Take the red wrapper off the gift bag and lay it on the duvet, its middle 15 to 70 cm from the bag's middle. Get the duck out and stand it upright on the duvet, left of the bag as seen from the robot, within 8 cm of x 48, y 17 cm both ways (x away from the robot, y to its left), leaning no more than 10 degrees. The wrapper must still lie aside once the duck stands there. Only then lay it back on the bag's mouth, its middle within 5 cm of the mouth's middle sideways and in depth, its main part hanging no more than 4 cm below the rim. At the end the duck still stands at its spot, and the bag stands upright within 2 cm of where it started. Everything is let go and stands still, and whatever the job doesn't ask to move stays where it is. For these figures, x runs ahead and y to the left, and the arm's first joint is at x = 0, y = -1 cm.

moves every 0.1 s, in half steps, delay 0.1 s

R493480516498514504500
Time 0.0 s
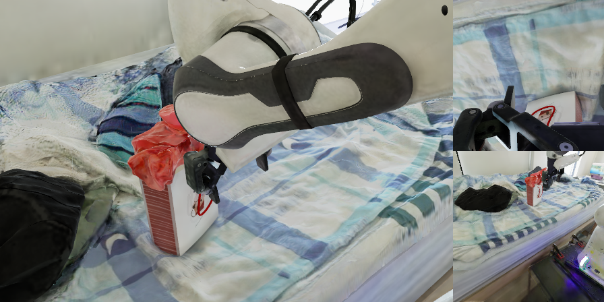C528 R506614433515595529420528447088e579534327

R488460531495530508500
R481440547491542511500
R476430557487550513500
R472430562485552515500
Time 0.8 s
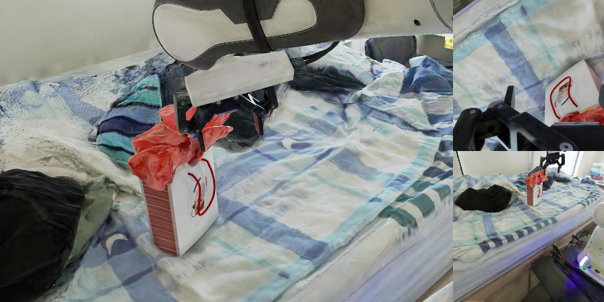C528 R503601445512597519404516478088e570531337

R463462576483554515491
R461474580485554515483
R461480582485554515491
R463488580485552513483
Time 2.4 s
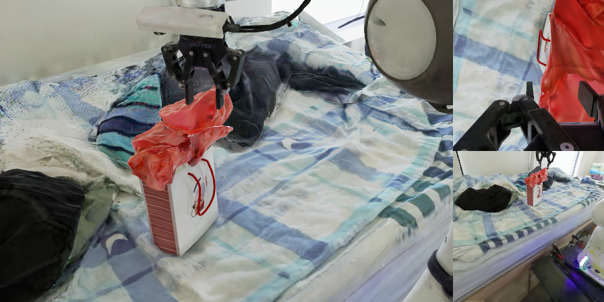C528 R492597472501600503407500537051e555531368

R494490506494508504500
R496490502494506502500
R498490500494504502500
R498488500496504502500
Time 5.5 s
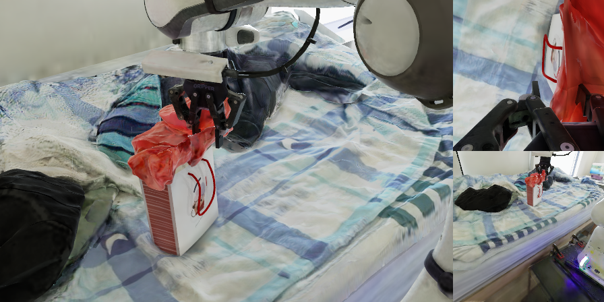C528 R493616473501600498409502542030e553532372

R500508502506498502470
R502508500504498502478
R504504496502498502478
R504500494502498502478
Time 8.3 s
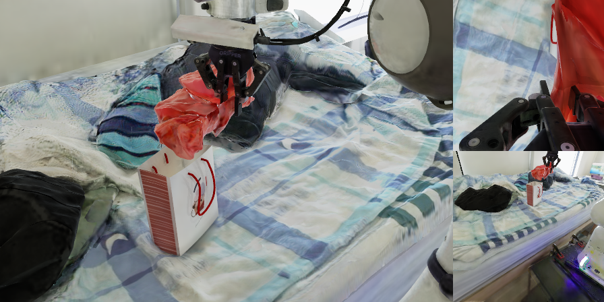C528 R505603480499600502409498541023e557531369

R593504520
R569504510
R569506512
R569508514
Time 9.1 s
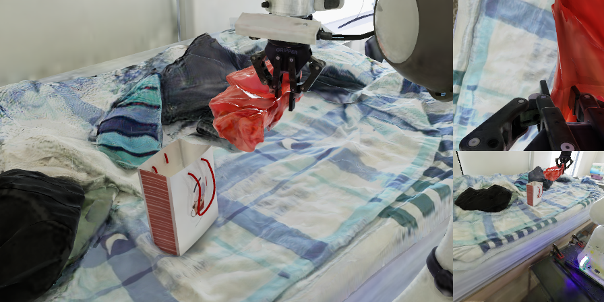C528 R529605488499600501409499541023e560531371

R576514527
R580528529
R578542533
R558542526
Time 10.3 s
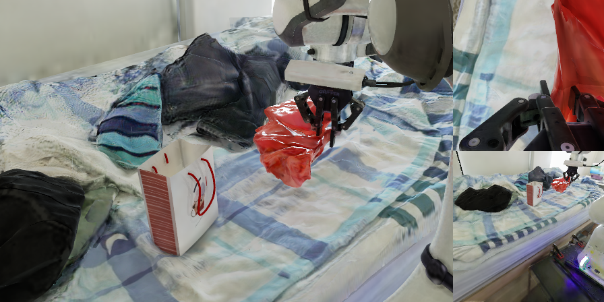C528 R550630496500600500409500541022e561533380

R500572496
R498576496
R498562496
R498556496
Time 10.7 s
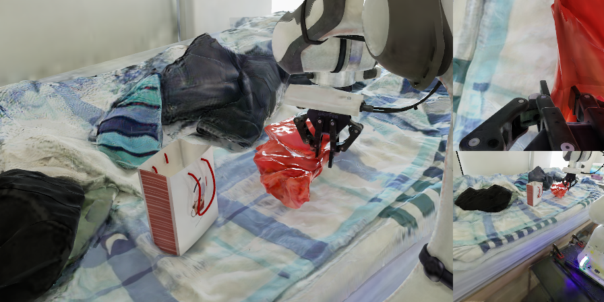C528 R550642496500600499409500542022e560534384

R496546498
R496538498
R496534498
R494528498
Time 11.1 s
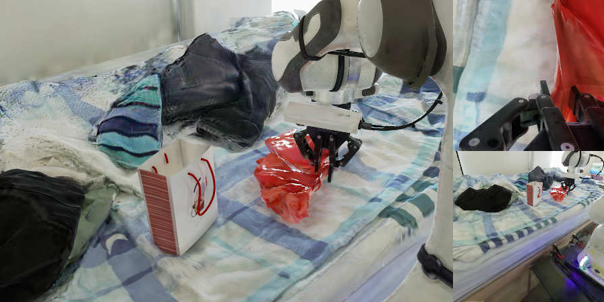C528 R550648496500600499409500542022e560535386

R494522498
R494520498
R494518498
R494520498
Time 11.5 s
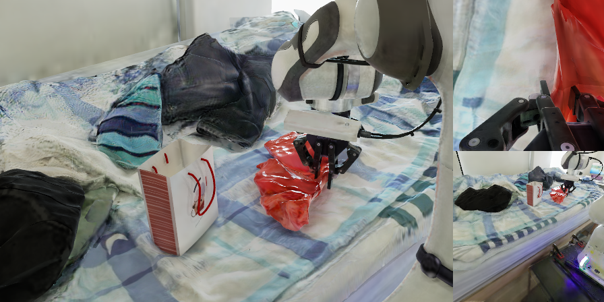C528 R551652496500600500409500542022e560536387

R494518498
R494512498500498500528
R492506497500498500528
R492502497500498500528
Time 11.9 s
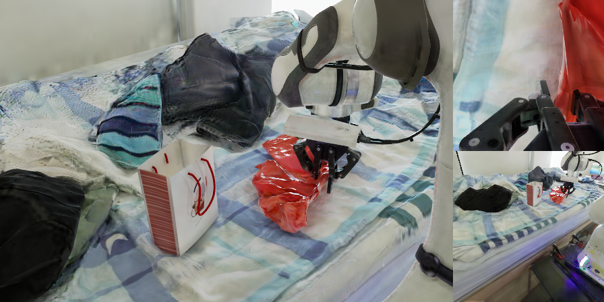C528 R551654496500600499409500542030e559537388

R492500497502498500520
R492500497502498500512
R492500497
R494500496
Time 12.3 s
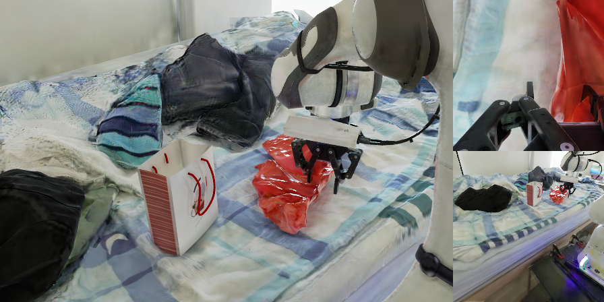C528 R550655496500600500409500541051e559537389

R496498496
hold
hold
R502496498
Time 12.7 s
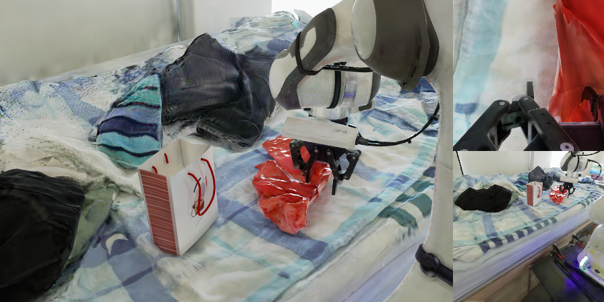C528 R550655496500600500409500541051e559537388

R502496498
R502496498
hold
hold
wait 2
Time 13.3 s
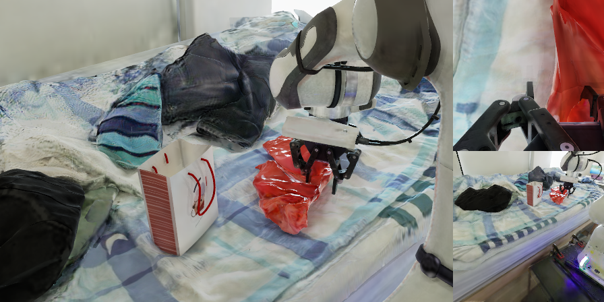C528 R550654496500600500409499541051e559536387

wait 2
R500454500
R500406500
R496362496496482502500
R493334492494466504500
R487332489494454504500
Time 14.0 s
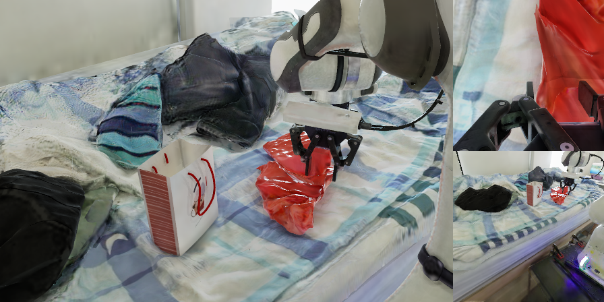C528 R549640495498600501406498535051e560534382

R481342489494448506500
R461374485492446505500
R445402484490444505500
R423434483490444505500
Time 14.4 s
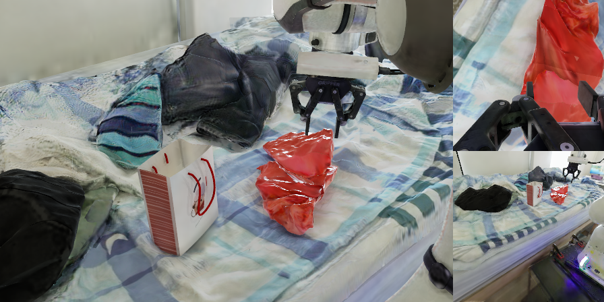C528 R546620493496600500401496512051e561532375

R409456482490444505500
R429474487492458503500
R427486487492462503500
R425492487492462503500
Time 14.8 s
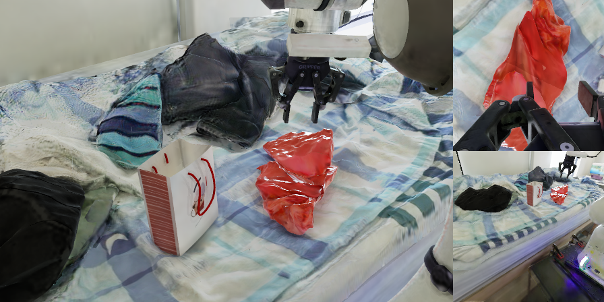C528 R533613490493600496402493484051e560532374

R429494489492464503500
R421498489492464501500
R413500488492462501500
R416502491492464501500
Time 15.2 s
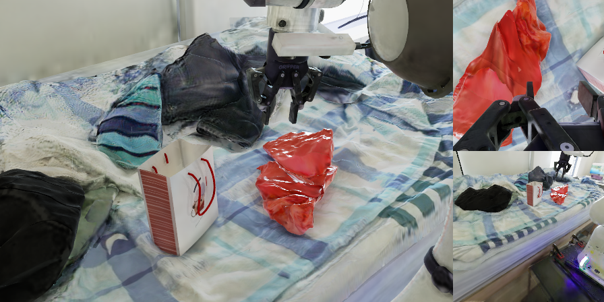C528 R523613487492599494406490469051e559532375

R412504490492462503500
R410504490492460503500
R416502493492464503500
R412502490492462503505
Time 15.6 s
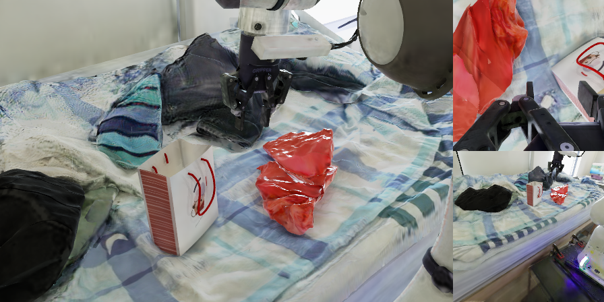C528 R511613483491599491414488451051e556532376

R408502490490460503505
R416502493492462501500
R412504492492462501500
R412504492492462501500
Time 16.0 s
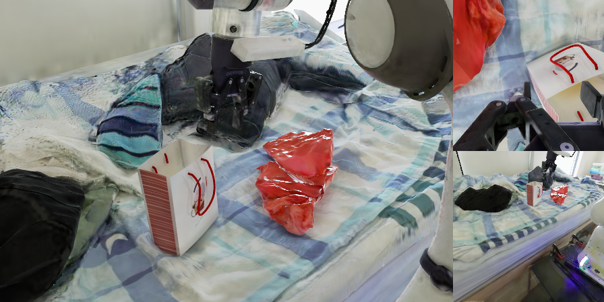C528 R498614480491599488425485436056e554534379

R416504493492464501500
R438502500492474501500
R448500503492478501500
R458500503492482499500
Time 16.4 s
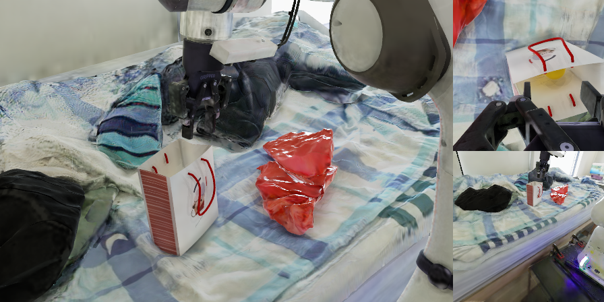C528 R487615477492599485437483424056e550535382

R460500503494482500500
R460500501494484500500
R464500502494486500500
R470500502494488500500
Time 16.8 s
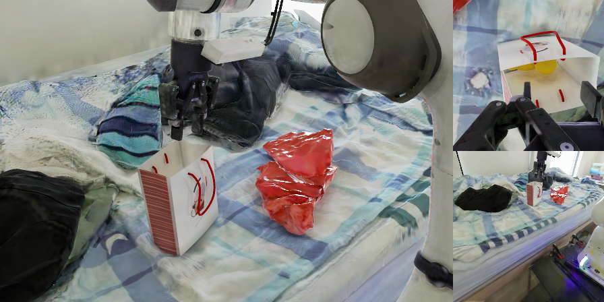C528 R482615477492598484444482419056e549537384

R472500502494490500500
R474500502494490500500
R474498502494490498500
R478498503494492498500
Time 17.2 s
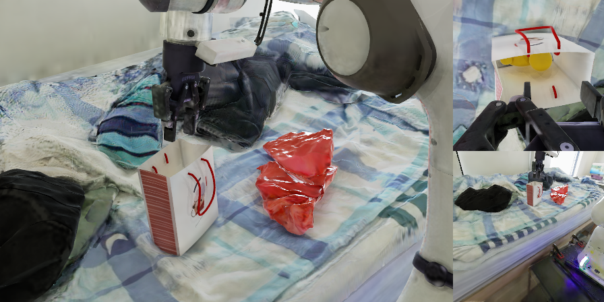C528 R479615476492598483448481416056e548537385

R482498505494494498500
R488500507496496498500
R492500507
R494500508
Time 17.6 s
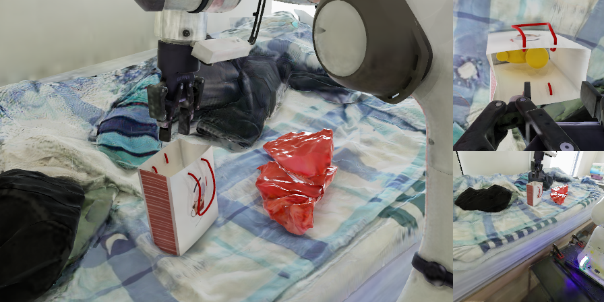C528 R477615476492598482450481416056e547538386

R494500508
R494500508
R495500508
R498498506
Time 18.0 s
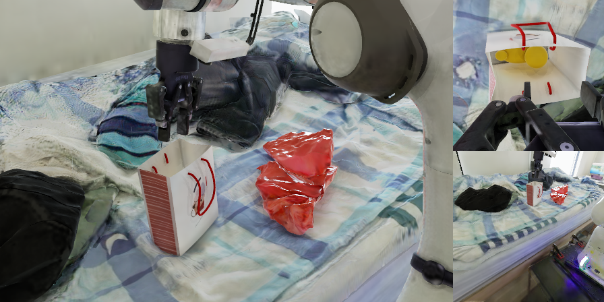C528 R476615476493598481451479416056e546539388

R502498504
R504498500
R504498500
R504500498
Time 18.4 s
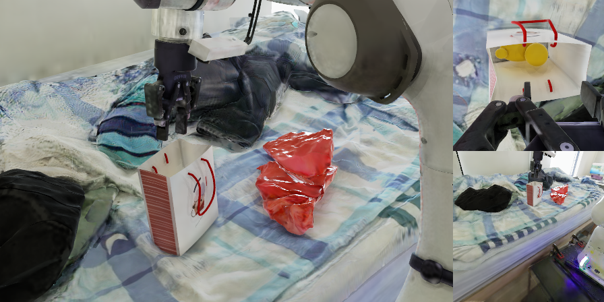C528 R476615477493598480451479416056e546539389

R504500498
R504500498
hold
hold
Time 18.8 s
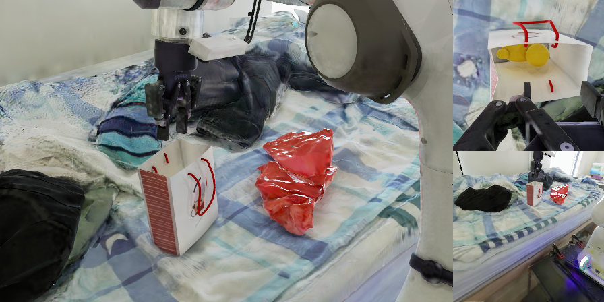C528 R476615477493598481451480415056e546539389

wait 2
R504530494500502498500
R506560492502504496500
R507586490504504496500
R501604490504504498500
R499608488504504498500
R497588490
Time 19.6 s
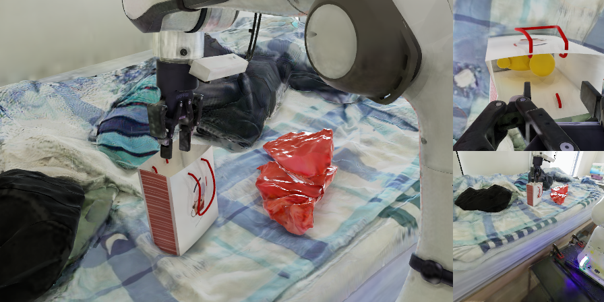C528 R478627475496598480450481416056e545540389

R497582490506502500500
R495574492506502502500
R494570494506502502500
R494552496
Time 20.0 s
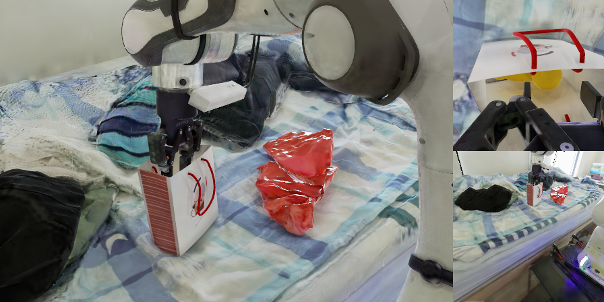C528 R477638473496598481450481416056e545540389

R496546498
R494540500
R494540502
R494538502
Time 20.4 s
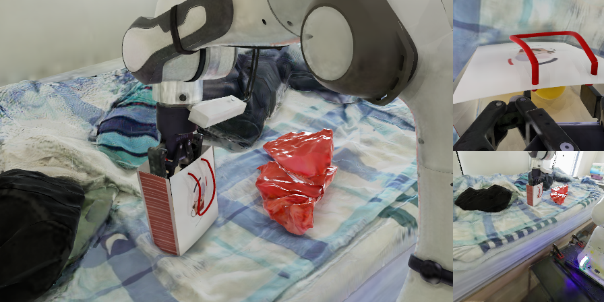C528 R477643472496598481450482416056e544540390

R494536502
R496528502
R496526504
R496526504
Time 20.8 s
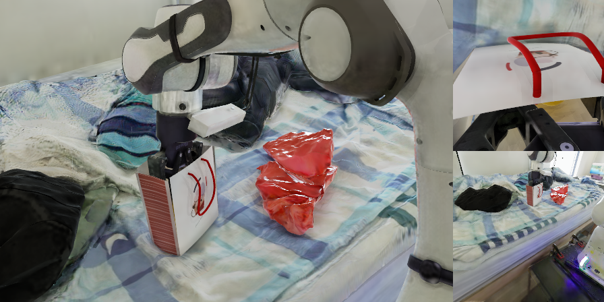C528 R477647471496598481450482416056e544541390

R494528502
R494526502
R494522504504502502460
R496518506504502502460
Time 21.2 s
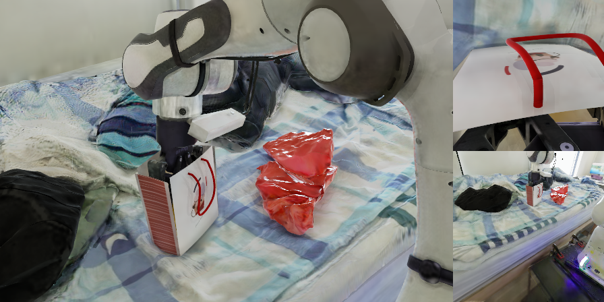C528 R477649471496598481450482416053e544541390

R496514506504502502460
R496512506504502502460
R496512506504502502466
R496510506504502502471
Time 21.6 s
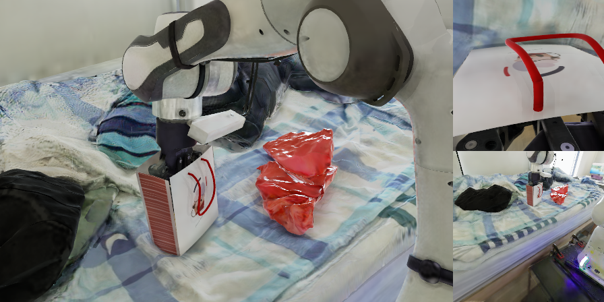C528 R477649471496598481450482415030e544541391

R496510506504502502471
R498510504502502502471
R498510502
R500508502
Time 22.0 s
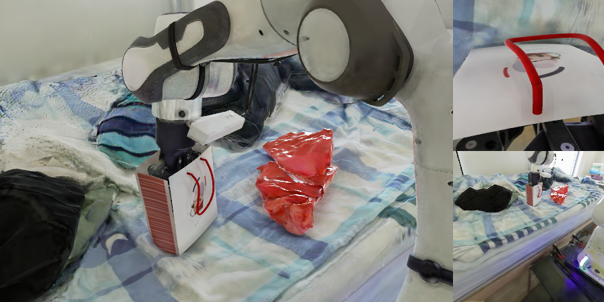C528 R477649471496598482450482415030e544541391

R500508502
R500508502
R500508502
R500508502
R502508500
R502508500
R502508500
R502508500
R502508500
R502508500
R502508500
R502508500
R502508500
R504508500
R504508500
R504508498500502500519
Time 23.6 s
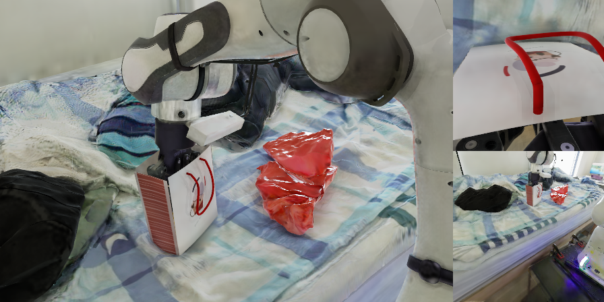C528 R476649472495598483450483415030e544541391

R504508498500502500519
R504508498500502500519
R504506496498500500513
hold
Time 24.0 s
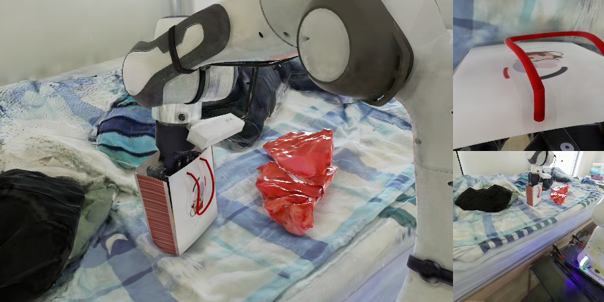C528 R476651472495598483449483416047e544541391

R502492502
R500488502
R500488502
R500488502
R500490502
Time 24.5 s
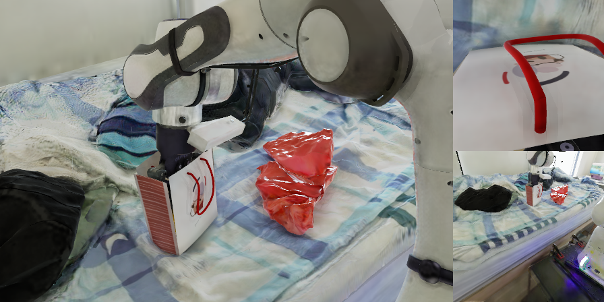C528 R476651471495598483449483416049e544541391

R500492500
R502494498
R502500494
R500506494
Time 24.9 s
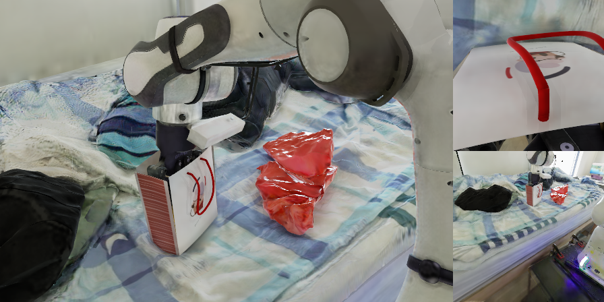C528 R476651472495598483449483416049e544541391

R500506494498500500460
R500506494498500500460
R500506494498500500460
R500506496498500500463
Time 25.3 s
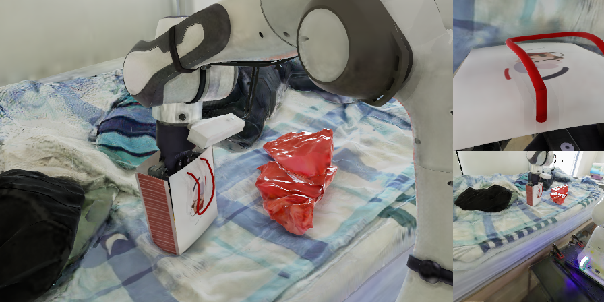C528 R476650472495598483449483416035e544541391

R500506496500500500468
R500506496500500500468
R500506496500500500468
R500506496
R500506496
R500506496
R500506496
R500506496
R500506496
R500506496
R500506496
R500506496
R500506496
R500506496
R500506496
R500506496
R500506496
R500506496
R500506496
R500506496
R498482496
R496460496
R492426494
R490392493
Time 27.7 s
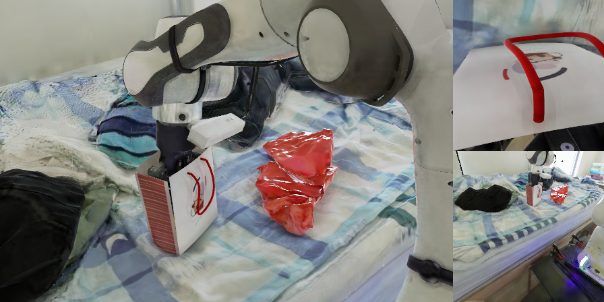C528 R476650471495598483449482416033e544541390

R486354495
R482330499
R482318501
R486316503
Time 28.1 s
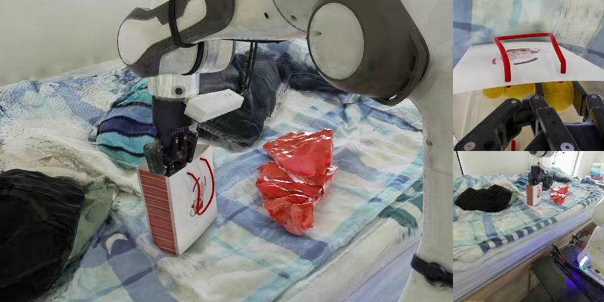C528 R475635469495598482450482415033e546538386

R488318503
R490322503
R487348485
R482372469
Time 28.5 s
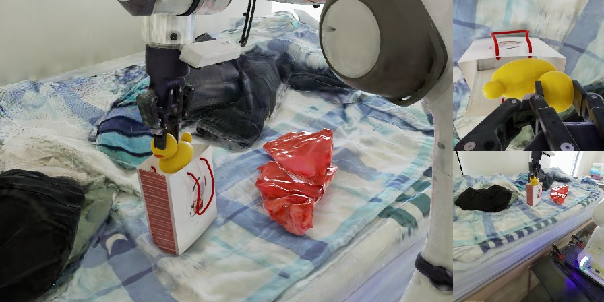C528 R474612467495598483450482415033e547536381

R480418443
R477452424
R481476419
R488490411
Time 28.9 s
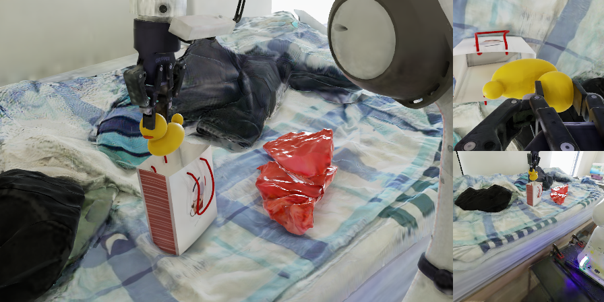C528 R470602458495598482451482415033e549534376

R490498409
R490500409504504500490
R492494437506506500490
R492496437508506503490
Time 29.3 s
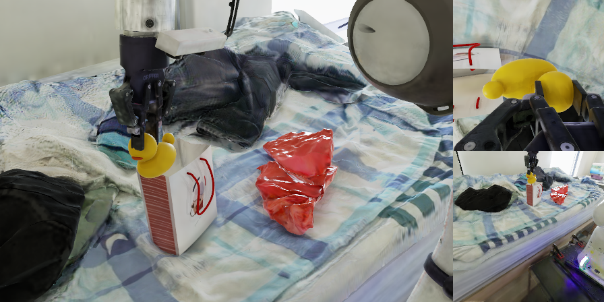C528 R468604445497598479451480415033e551532370

R490498435508506503490
R487502425506506502490
R485512419508504503490
R483518419508504503490
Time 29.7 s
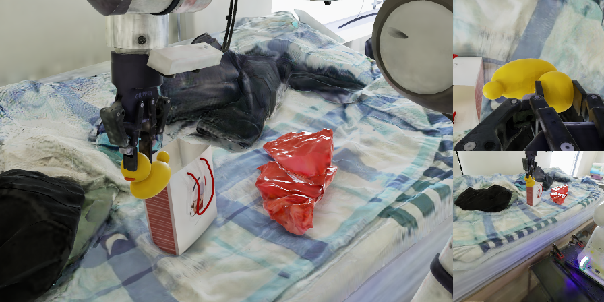C528 R467607434497598479450480415033e553530363

R487518429508504503490
R488528437508504503490
R487538445508506503490
R489536457508506503490
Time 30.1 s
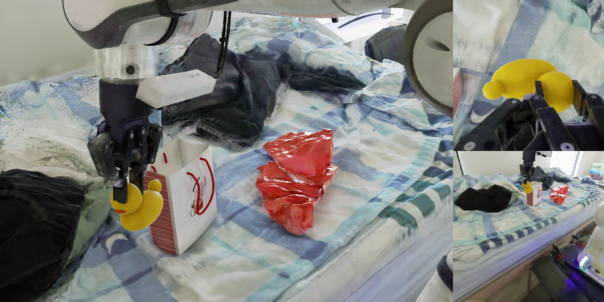C528 R465614422497598479451481415033e556529357

R490548473508504503490
R491556485506504504490
R490562493506504504490
R490570501506504504490
